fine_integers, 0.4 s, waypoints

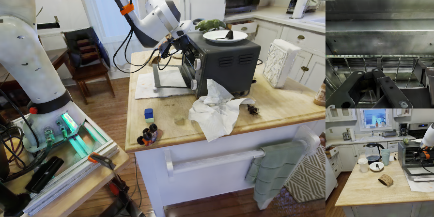R 604 -211 87, 41 -35 -84, 64 77 -1, 50. Camera -41 -652 404, 53 60 -60, 70 -71 -9
60426,-21065,8735,8849,24343,-2692,5027

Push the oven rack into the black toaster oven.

60495,-21165,8984,8791,24206,-2771,6527
